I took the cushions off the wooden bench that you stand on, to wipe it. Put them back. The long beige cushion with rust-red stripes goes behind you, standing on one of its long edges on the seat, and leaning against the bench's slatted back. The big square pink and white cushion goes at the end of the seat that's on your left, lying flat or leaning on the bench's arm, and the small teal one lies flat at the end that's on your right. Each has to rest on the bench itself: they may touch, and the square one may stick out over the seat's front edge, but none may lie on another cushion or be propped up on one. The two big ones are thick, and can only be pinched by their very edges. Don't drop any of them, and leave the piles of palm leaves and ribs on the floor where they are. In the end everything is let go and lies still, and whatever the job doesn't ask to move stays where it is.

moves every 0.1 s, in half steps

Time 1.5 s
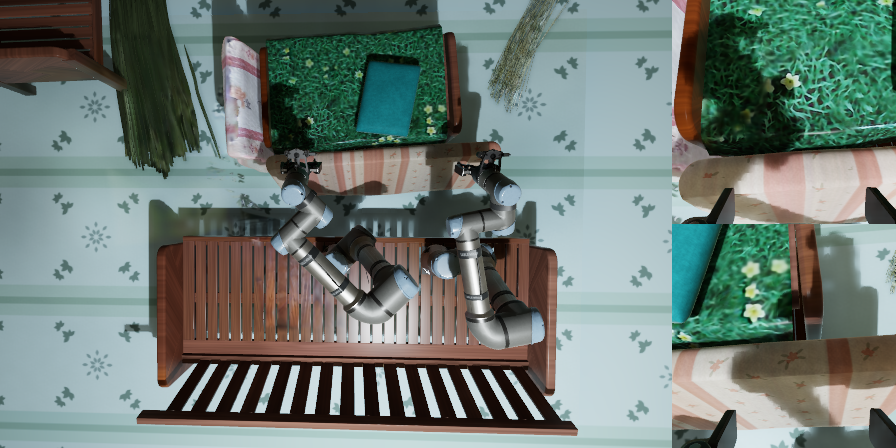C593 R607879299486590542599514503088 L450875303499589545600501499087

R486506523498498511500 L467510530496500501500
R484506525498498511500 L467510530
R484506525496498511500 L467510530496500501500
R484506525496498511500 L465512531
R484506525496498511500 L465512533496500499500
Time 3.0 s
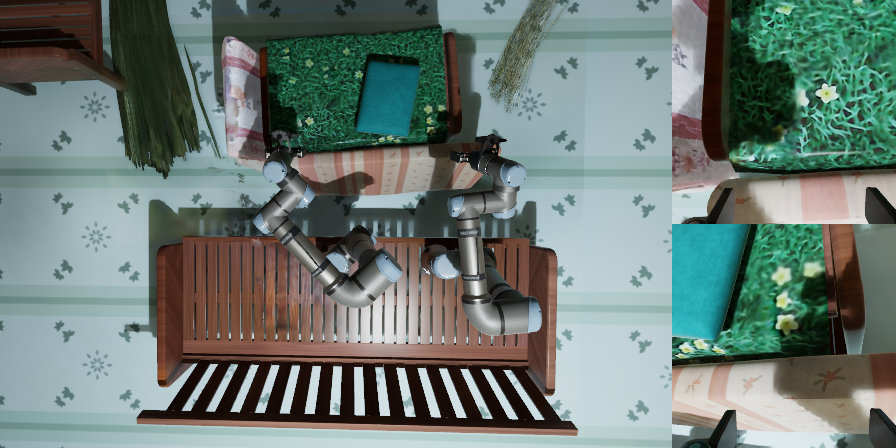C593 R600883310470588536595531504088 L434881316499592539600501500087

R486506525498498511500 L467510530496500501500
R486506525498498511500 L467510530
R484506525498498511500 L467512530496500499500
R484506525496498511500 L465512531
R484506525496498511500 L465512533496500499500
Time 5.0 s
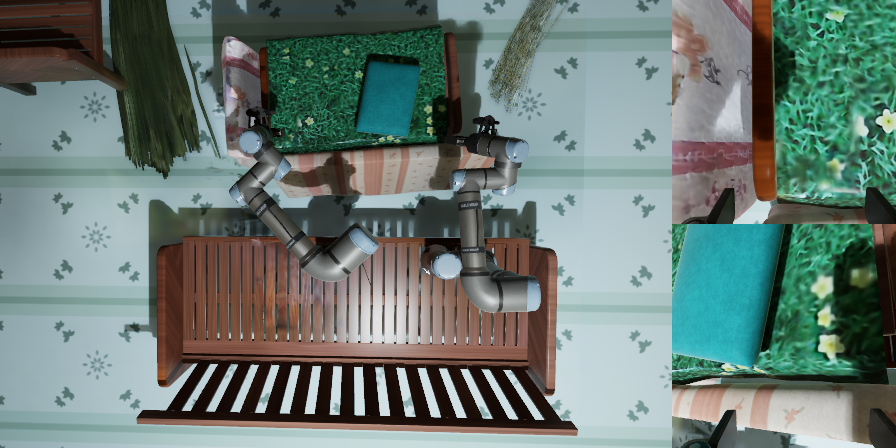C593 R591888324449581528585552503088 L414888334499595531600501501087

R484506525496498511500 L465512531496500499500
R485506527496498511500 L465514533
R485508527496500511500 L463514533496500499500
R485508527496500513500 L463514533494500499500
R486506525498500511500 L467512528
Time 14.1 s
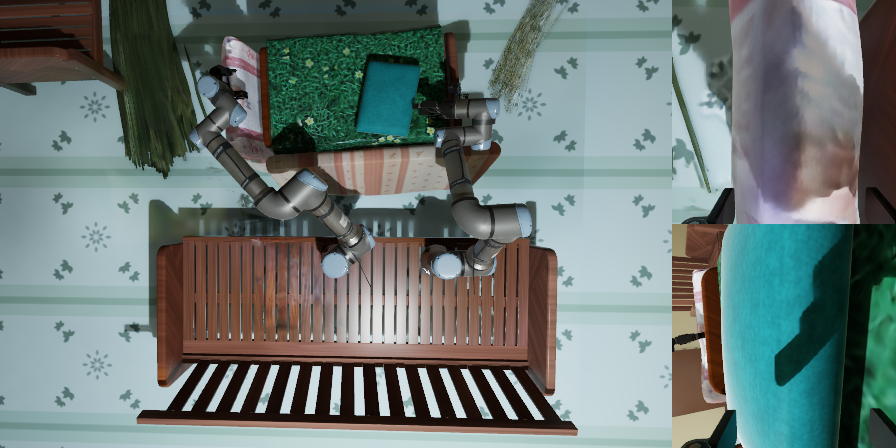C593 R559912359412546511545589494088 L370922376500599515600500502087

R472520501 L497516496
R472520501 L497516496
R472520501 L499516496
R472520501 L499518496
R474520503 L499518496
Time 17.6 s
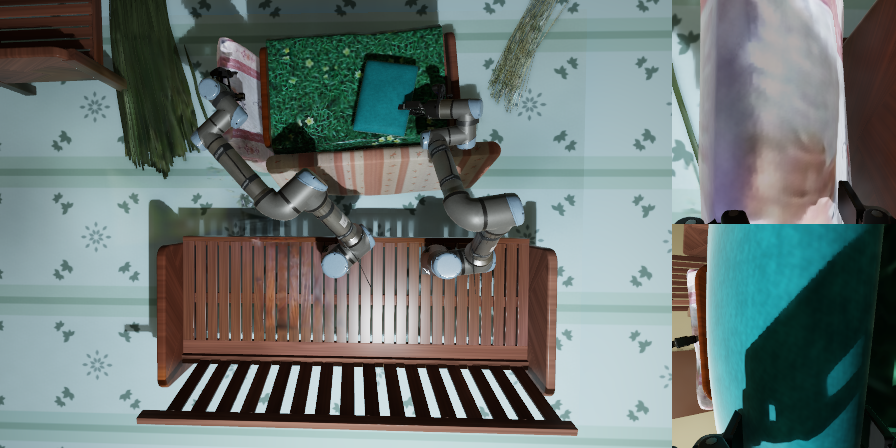C593 R546918361412546511545589495076 L369925375499599516600500502056

L496504499
L498504498
L498504498
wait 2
L483462487
L467420474
L450388446498496500490
L437368424
L430364403498492500460
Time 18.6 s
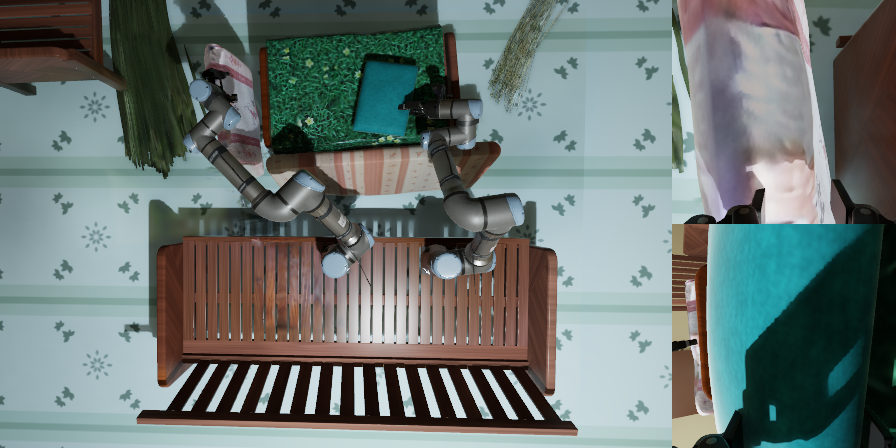C593 R546918361412546511545589495076 L363915370499599515600500503042

L447394418500494498460
L445396410500494498463
L444394404500492498477
L440384393500490500486
L442376380500484500492
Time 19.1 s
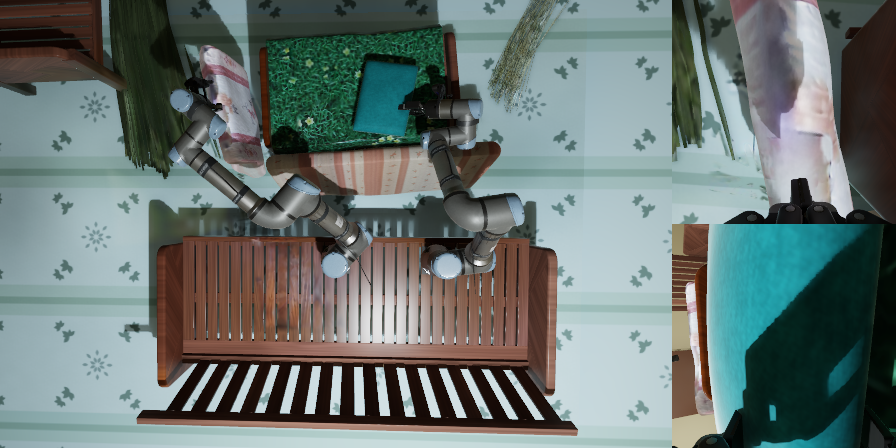C593 R546918361412546511545589495076 L354898356499599515600500507001

L457402406500486500500
L459398400500482500500
L467394394500476500500
L468384382500468500500
L471374371500462500500
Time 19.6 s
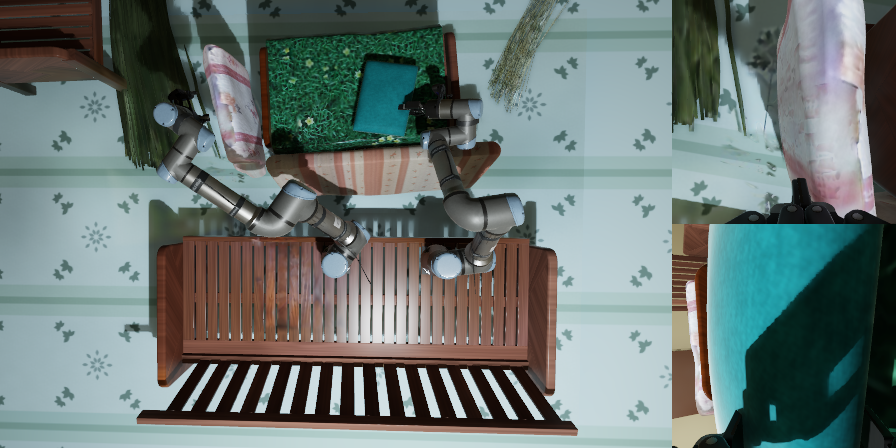C593 R546918361412546511545589495076 L347883340498599514598500518000

L480400398500468500500
L481396396500466500500
L484394391500462500500
L484386377500456500500
L490378366500450502500
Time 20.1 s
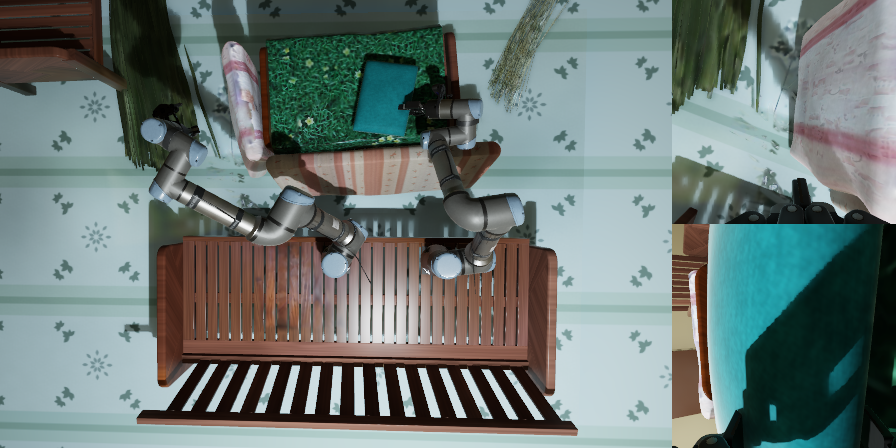C593 R546918361412546511545589495076 L344867323495599514593500537000

L493404394500460502500
L498404389500456502500
L506408387500452500500
L510404378500444500500
L517404371500440500500
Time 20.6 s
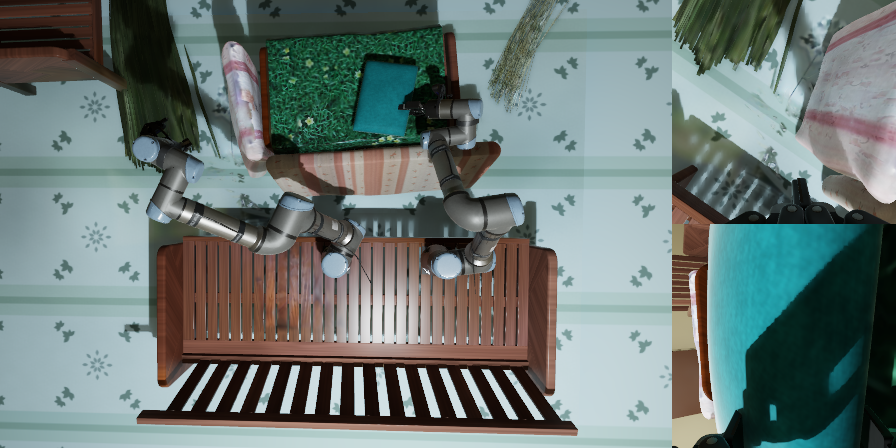C593 R546918361412546511545589495076 L343854307492599512583500556000

L521404368500436500500
L527408369500434502500
L529412369500434502500
L529430391500444502500
L525448412500454500500
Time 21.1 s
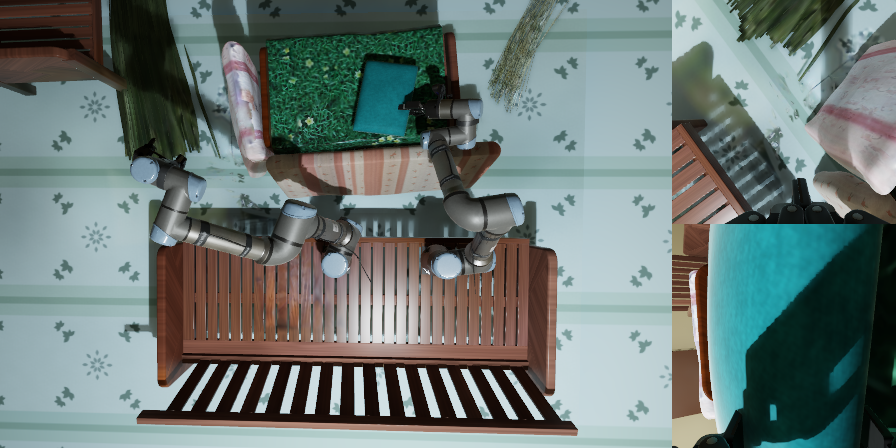C593 R546918361412546511545589495076 L346840288488599509560501580000

L522462431500464500500
L520470443500470500500
L517474450500474500500
L516476454500478500500
L516478456500478500500
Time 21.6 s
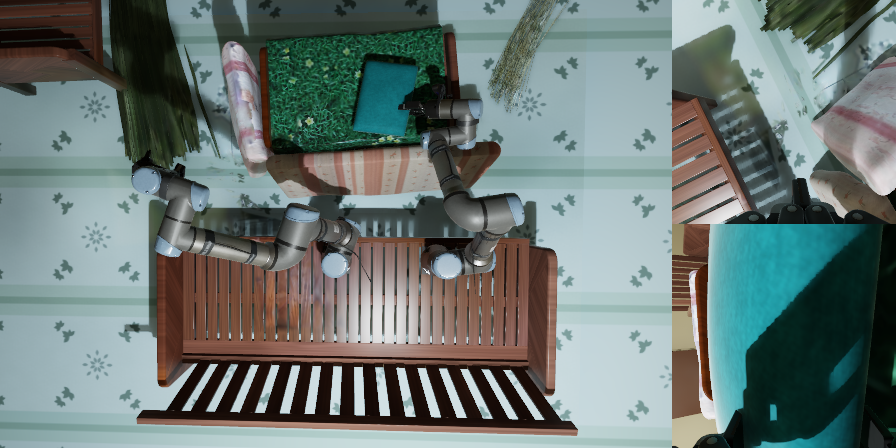C593 R546918361412546511545589495076 L348835277486599506544501590000

L518480456500478500500
L518480456500476500500
L520482456500476500500
L520482456500476500500
L519484460500478500500
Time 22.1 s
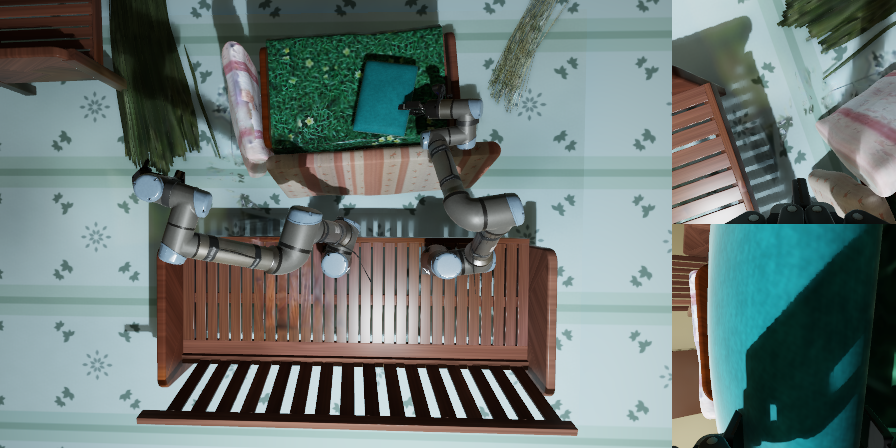C593 R546918361412546511545589495076 L351832271485599504533501594000

L519484460500478500500
L519484460500478500500
L521484458500478500500
L521486460500478500500
L520486462500480498500
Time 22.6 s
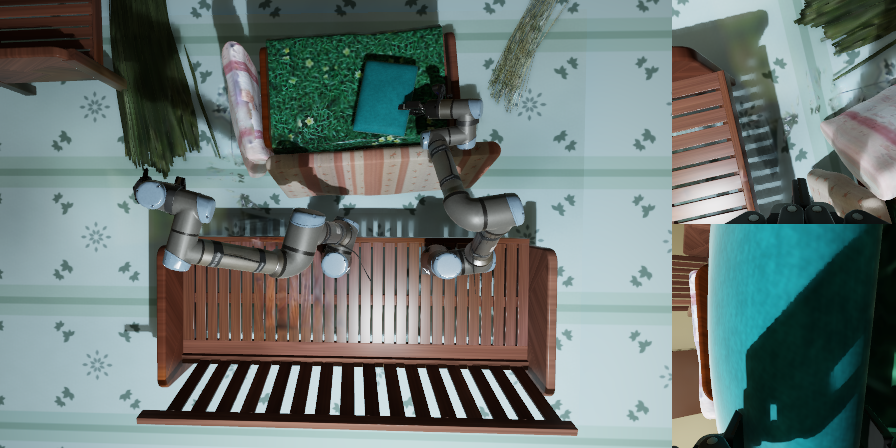C593 R546918361412546511545589495075 L353830265485599502522501598000

L518488464500480498500
L517490469502484498500
L515490473502486500500
L514490475500486500500
L514492477500488500500
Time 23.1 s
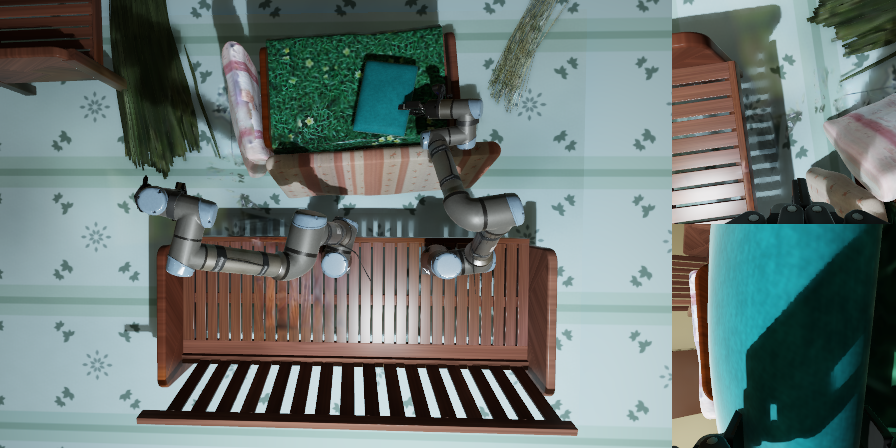C593 R546918361412546511545589495075 L355829261485599502514501599000

L513492479500488500500
L513494479500490500500
L511494482500490500500
L509494484500490500500
L510496486500492500500
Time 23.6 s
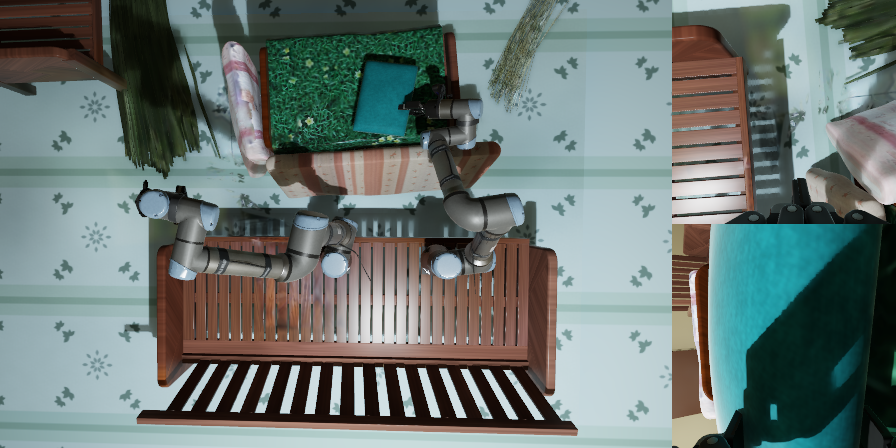C593 R546918361412546511545589495075 L356828257485599501508501600000

L510496486500492500500
L508496488500494500500
L508496488
L506496491500494500500
L506496491
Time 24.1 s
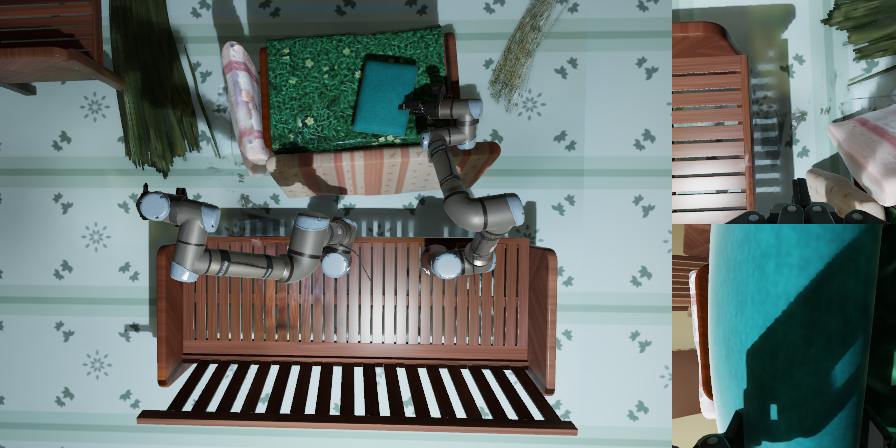C593 R546918361412546511545589495075 L357827256484599500505501600000

L506496491
L507496493500496500500
L507498493
L507498493500496500500
L507498493500494500500
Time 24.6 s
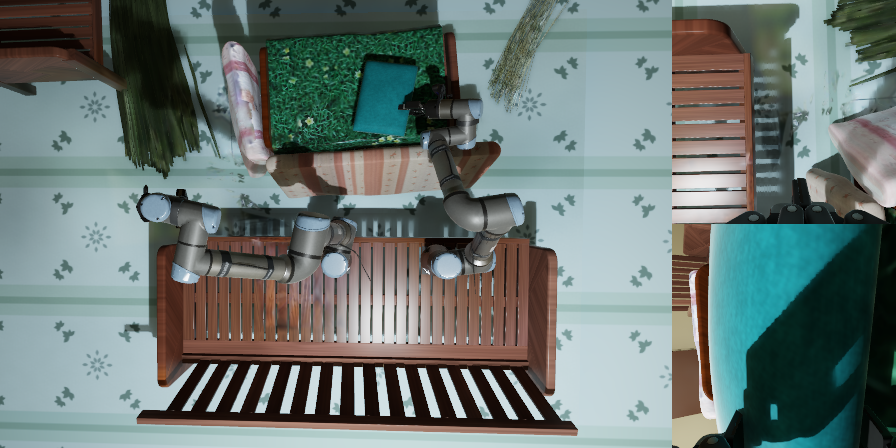C593 R546918361412546511545589495075 L358827255484599500503501600000

L507496493
L507496493
L507496493500496500500
L507498493
L505498495
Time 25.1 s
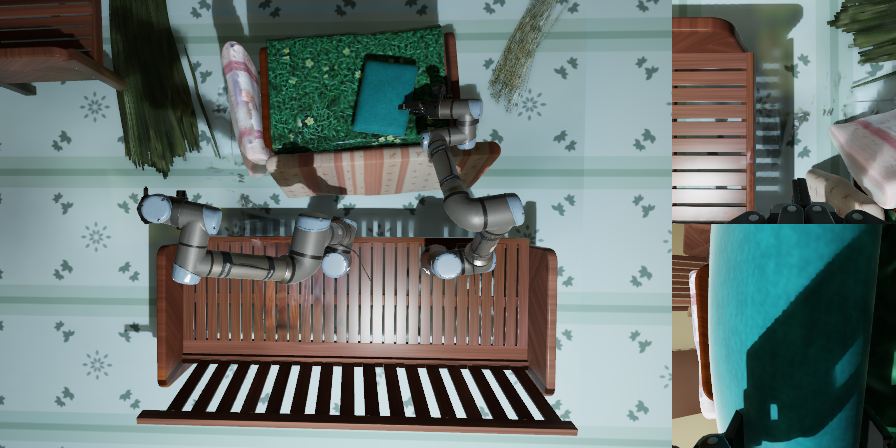C593 R546918361412546511545589495075 L358826253484599499501501600000

L506498497
L504498497
L504500499
hold
hold
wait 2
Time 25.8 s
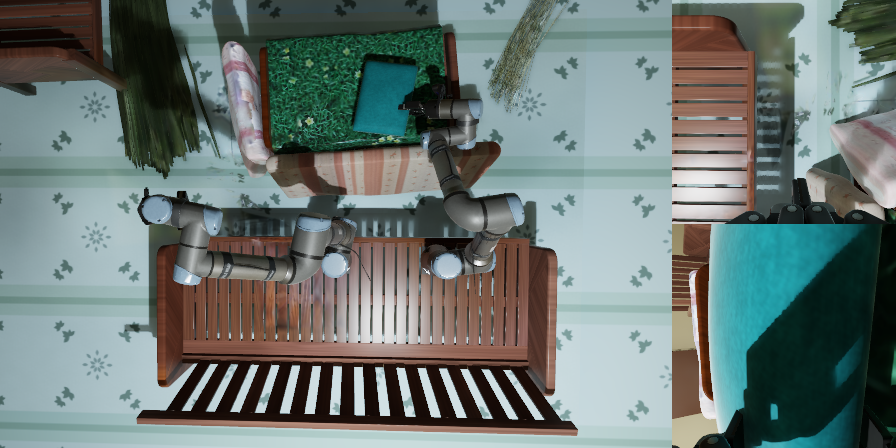C593 R546918361412546511545589495075 L359826253484599499500501600000

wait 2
R500496500
R500490500
R500484500
R500476500
R498466500
R498458500
R498444500
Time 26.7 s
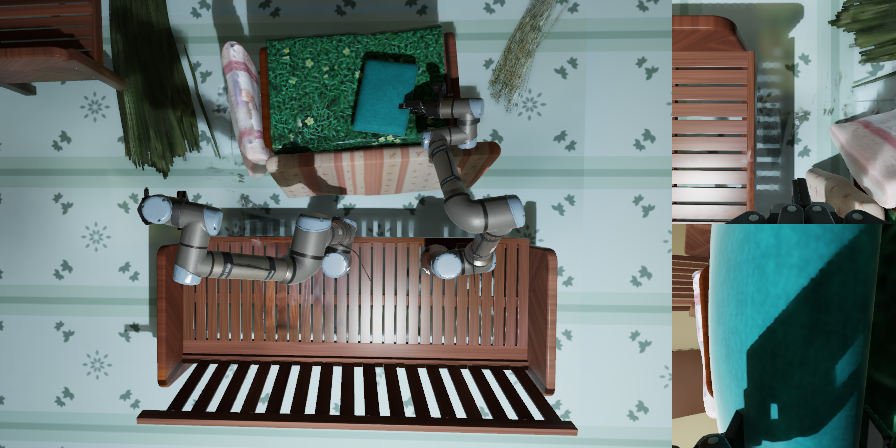C593 R546914361412546511545589495075 L359826253484599499500501600000

R498432500
R506400491
R517372481
R517390481
R516418485
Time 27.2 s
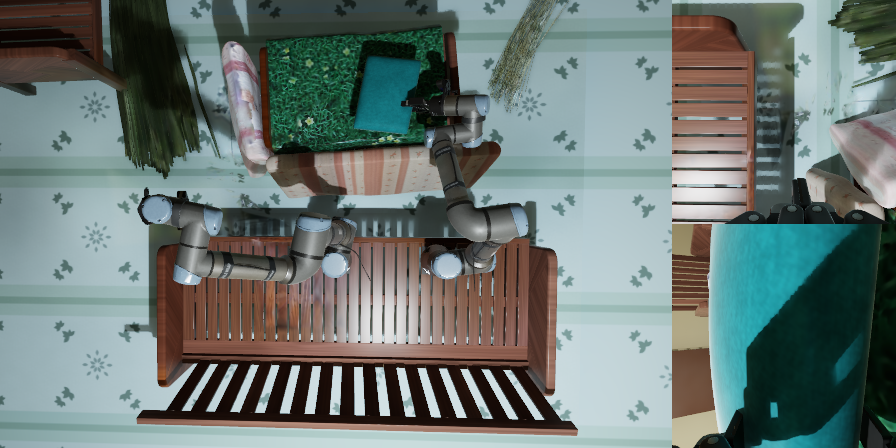C593 R547900359412546511545589495075 L359826253484599499500501600000

R508452490
R505474495
R502488498
R502494498
hold
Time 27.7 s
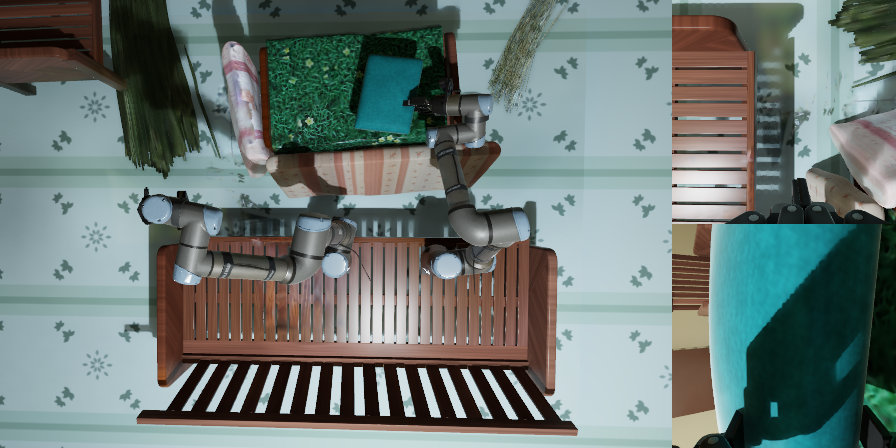C593 R548896358412546511545589495075 L359826253484599499500501600000

hold
hold
hold
hold
R509502494498498500490 L501504506500502500540
R520502486498494500490 L502508512500504498540
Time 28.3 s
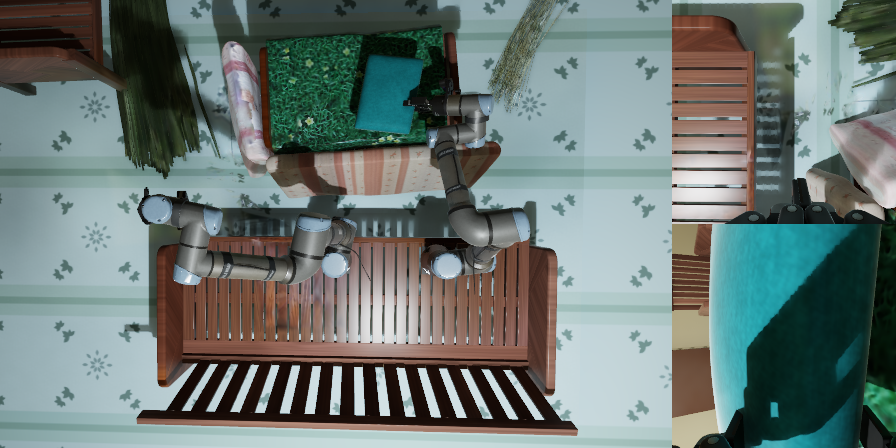C593 R548895358412546511545589495075 L359826253484599499500501600000

R529502479498492500490 L503512518500506498540
R534500474500490500490 L506514521500508498540
R538498473500490500490 L504518524500508498540
R539498471500490500490 L505518526500508500540
R539498471500490500490 L507518525500510500536
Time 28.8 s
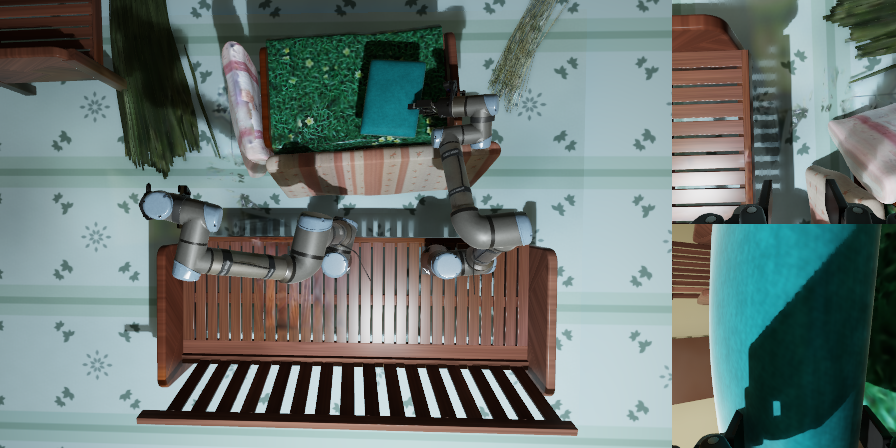C593 R553896354411546507545589497075 L359829256485599500504501600044

R539498471500490500490 L509516527500510500536
R532498476500492500490 L508512521500508500527
R532498476500492500490 L506512521498508500514
R532496476500490500490 L506514521498508500500
R536496475500490500490 L506514523498508500500
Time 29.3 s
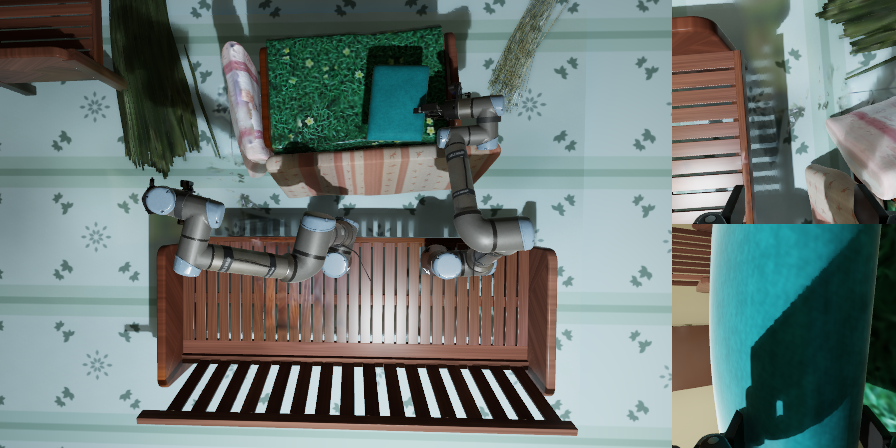C593 R559896350411546502546589499075 L360831260485599500509502600076

R538496473500490500490 L506516523498508500500
R540496472500490500490 L507516525500508500500
R539498471500490500490 L507516525500510500500
R539498471500488500490 L509516525500510498500
R539498471500488500490 L509516525500510498500
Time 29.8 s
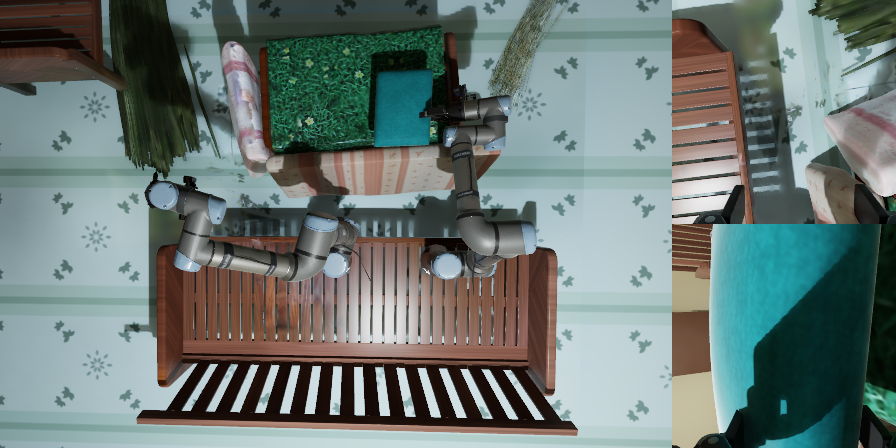C593 R564896346411546497546589501075 L361833264486599500513502599076

R532496476500490500490 L507514519500508498500
R532496476500492500490 L506514519498508500500
R532496476500492500490 L506514521498508500500
R536498475500490500490 L506514523498508500500
R538498473500490500490 L506516523498508500500
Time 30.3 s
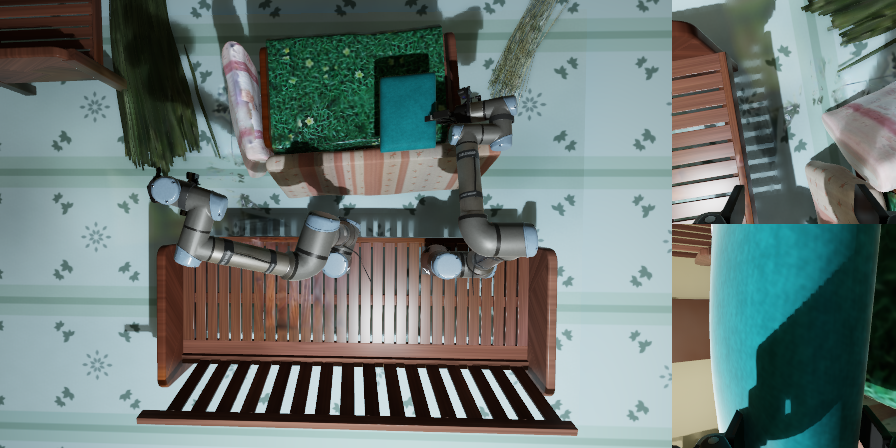C593 R569895342411546493545589504075 L362835267486599500518503598076

R539498471500490500490 L507516525500508500500
R539498471500490500490 L507516525500510500500
R541498470500490500490 L507516525500510500500
R541498470500488500490 L509516525500510500500
R532498476500490500490 L506514519500508500500
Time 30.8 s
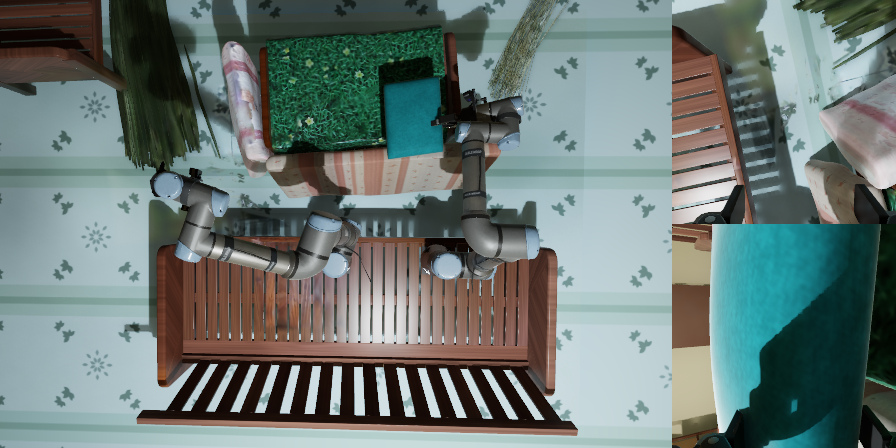C593 R575895338412545488545589506075 L362838271486599500522503597076

R532500476500490498490 L506514519498508500500
R532502476500490498490 L506514521498508500500
R536502475500490498490 L506514523498508498500
R538500473500490500490 L506516523498508498500
R540500472500490500490 L507518525500510498500
